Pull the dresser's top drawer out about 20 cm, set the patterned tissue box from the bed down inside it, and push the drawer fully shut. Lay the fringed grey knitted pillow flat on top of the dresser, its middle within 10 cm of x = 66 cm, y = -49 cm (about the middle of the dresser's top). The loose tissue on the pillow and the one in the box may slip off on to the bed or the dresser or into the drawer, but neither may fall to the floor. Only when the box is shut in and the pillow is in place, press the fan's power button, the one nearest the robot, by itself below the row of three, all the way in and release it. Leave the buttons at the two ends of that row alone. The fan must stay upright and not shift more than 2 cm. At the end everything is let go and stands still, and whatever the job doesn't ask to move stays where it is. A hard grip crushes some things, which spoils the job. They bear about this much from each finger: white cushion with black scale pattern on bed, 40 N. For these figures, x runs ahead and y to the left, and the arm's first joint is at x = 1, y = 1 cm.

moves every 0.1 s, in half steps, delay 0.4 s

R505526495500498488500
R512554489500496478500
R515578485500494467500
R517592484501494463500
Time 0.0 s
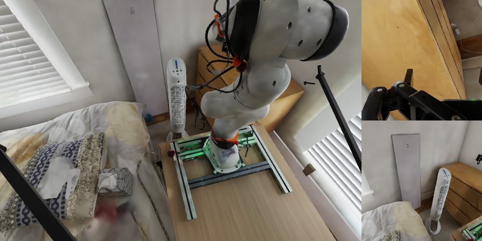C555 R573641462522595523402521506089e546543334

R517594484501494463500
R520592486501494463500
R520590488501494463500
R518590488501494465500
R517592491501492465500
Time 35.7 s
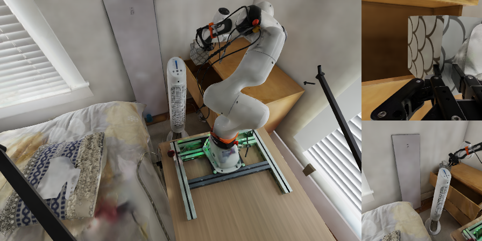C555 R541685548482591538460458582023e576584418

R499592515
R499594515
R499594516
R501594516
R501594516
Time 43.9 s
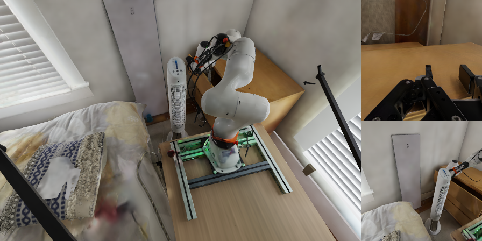C555 R530736549496592538459463583043e556614432

R583476527515506471500
R567480519510506480500
R562484516509506484500
R558490513508506486500
R555494512508506488500
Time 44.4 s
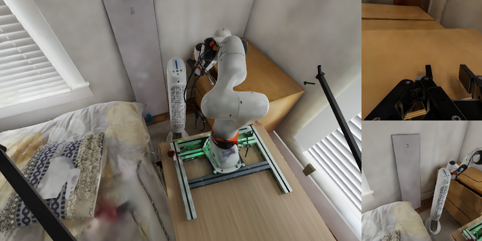C555 R540735553515588546451466580043e547614433

R555496512506506491500
R555496512505506495500
R557496511504506497500
R557496511504506497500
R557496511504506499500
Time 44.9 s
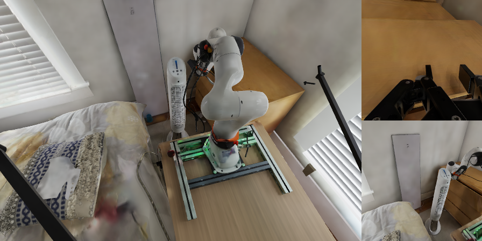C555 R545733555523584550447468578043e542614433

R553498510502506500500
R549498509502506500500
R546498507502506500500
R542498506
R542498504
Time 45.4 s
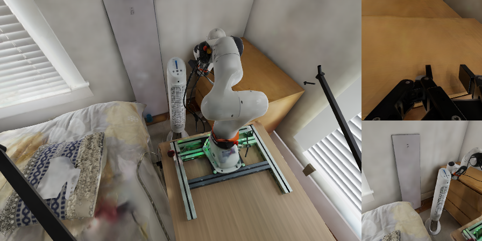C555 R548733556525583551446468578043e542615433

R541498502
R539498503
R531500500
R520502498
R507504496
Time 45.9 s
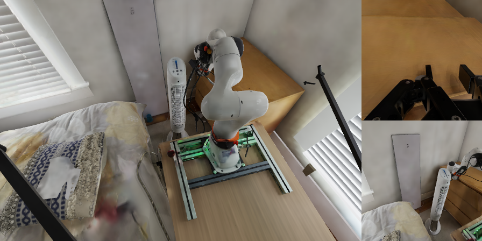C555 R549733557525582551447468578043e543616433

R497504496
R497504496
R497504496
R497504496
R497504496
